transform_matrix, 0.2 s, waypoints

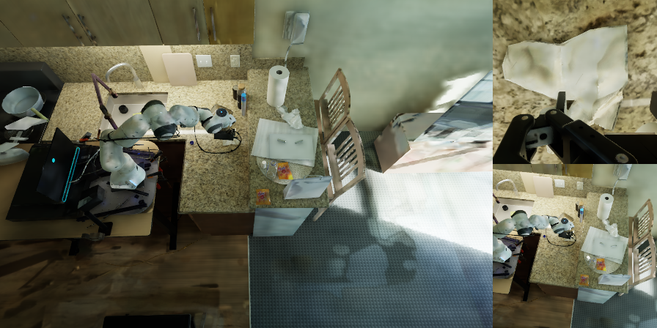R 632 252 29, 2 12 -99, -97 24 0, 84. Camera 601 -813 1644, 8 45 -89, 99 -17 0
matrix: -0.242 -0.970 0.024 0.632 -0.963 0.243 0.116 0.252 -0.118 0.005 -0.993 0.029; gripper: 0.084

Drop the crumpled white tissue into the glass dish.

matrix: -0.239 -0.970 0.036 0.640 -0.957 0.241 0.163 0.259 -0.167 0.005 -0.986 0.015
